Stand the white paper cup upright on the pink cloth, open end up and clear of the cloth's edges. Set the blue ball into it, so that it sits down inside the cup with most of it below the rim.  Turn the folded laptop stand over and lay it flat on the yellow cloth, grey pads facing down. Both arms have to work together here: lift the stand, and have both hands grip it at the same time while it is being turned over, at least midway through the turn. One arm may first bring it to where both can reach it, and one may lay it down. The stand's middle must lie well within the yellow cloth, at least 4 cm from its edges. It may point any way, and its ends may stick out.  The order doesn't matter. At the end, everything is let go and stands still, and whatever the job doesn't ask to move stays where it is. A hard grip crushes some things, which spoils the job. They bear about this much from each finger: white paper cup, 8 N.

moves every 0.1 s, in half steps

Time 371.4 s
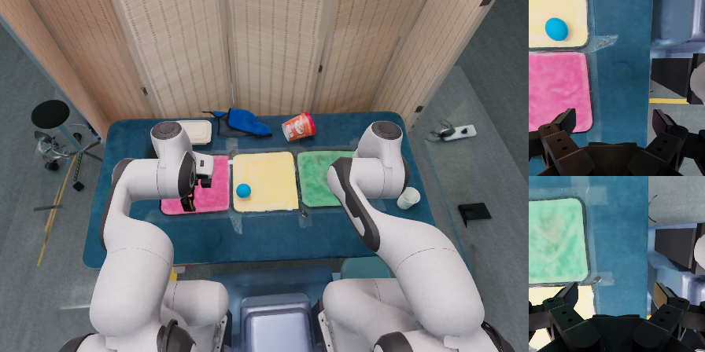C559 R569732368498600500500500400085e572647249 L445732365501600498503498400085e448646248

R524508508502506504500 L489508511500494500500
R547516515501512508500 L478516525500486500500
R573526523503520512500 L465526538500478500500
R588536526503524512500 L455534549498470500500
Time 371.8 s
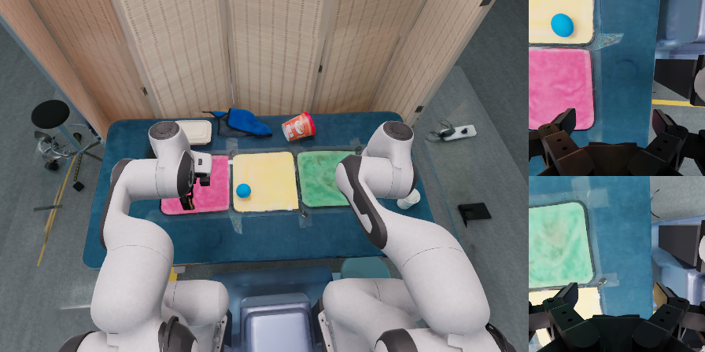C559 R575732370494600503493502400085e573646250 L443733367501600500508500400085e448646250

R596544528503524514500 L448540555496468500500
R575540521499516510500 L459534547496474500500
R573540523499516510500 L457534549496474500500
R573538525501518510500 L454536553496470502500
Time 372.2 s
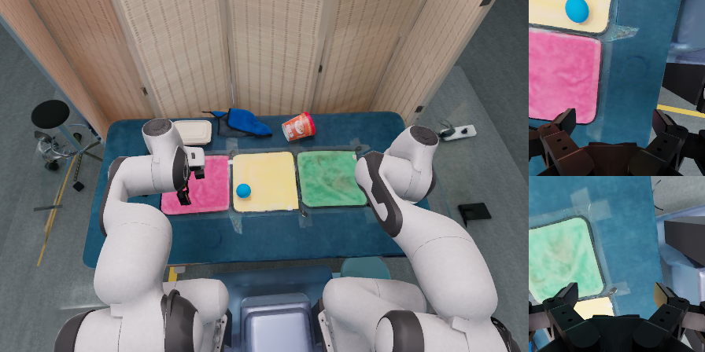C559 R587737373489599506482503402085e573644255 L437737373501600500521499402085e449642259

R582538531501520514500 L450538559496466502500
R570532527501516512500 L455532549496472502500
R574532529501516514500 L453536551496472502500
R578532533501518514500 L450536555498470502500
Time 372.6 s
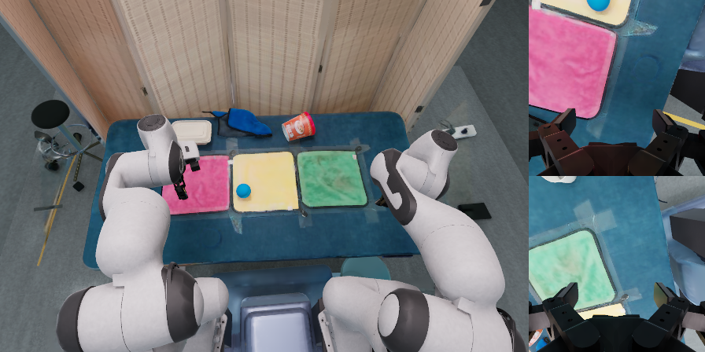C559 R598741376484598509472504404085e574642261 L431742380501600499534499406085e449640268

R586536536503522516500 L446540559498468502500
R574532531501518512500 L453534549498472502500
R578534531501518512500 L451536551496472502500
R578534531501518514500 L448538555496470502500
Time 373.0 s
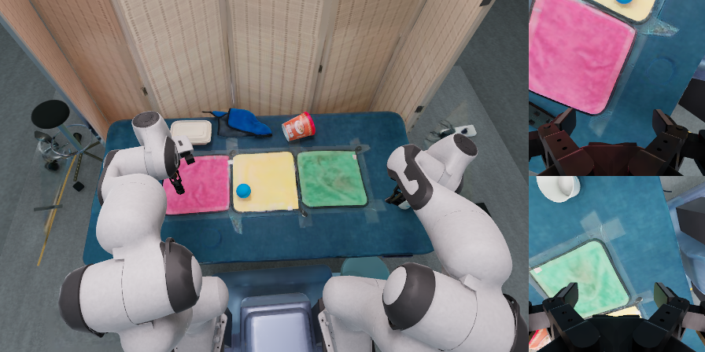C559 R609744380479597513461504408085e577640269 L425746387502600500547499412085e447638278

R586536536503520514500 L444540558498468502500
R576534529501516512500 L453536551498472502500
R580536529501518512500 L451538551496472502500
R582538531501518512500 L448540555496470502500
